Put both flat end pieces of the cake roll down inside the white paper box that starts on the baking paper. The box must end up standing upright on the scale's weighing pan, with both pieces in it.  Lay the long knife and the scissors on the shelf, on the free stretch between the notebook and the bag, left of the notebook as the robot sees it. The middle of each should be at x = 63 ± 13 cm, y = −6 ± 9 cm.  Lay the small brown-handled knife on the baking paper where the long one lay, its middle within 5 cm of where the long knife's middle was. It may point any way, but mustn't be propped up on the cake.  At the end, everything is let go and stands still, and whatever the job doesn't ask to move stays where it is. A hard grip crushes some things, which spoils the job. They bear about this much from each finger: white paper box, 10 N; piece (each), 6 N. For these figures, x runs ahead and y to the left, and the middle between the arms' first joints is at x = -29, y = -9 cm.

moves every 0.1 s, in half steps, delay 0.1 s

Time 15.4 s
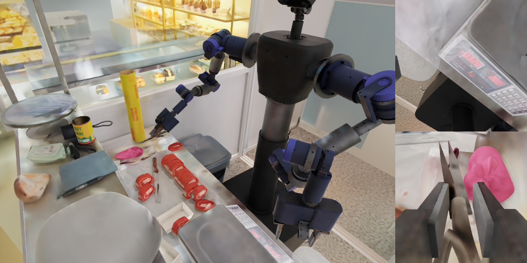C535 R432704534429559461451500587018e528676640 L576676356497600499403498523090e591665409

R493434411
R493434411
R492434412
R492434412
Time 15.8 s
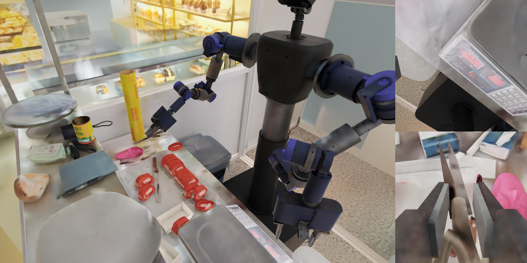C535 R431691518429559461451500587018e521683620 L576676356497600499403498523090e591665409

R493434411
R493432411
R493432411
R492434412
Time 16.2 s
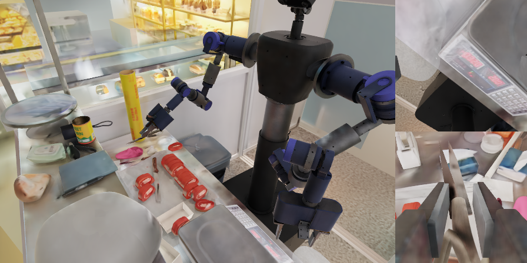C535 R429678500429558461452500588018e513684595 L576676356497600499403498523090e591665409

R492434412
R493432411
R495432412
R493434413
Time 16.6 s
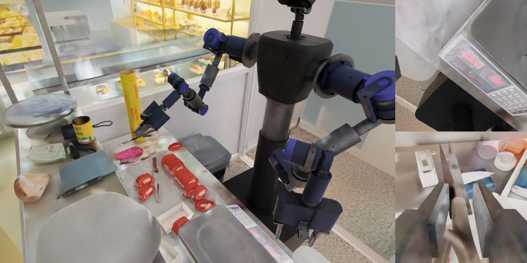C535 R428664481429559461452500588018e506678571 L576676356497600499403498523090e591665409

R493434413
R493432413
R495432412
R495432412
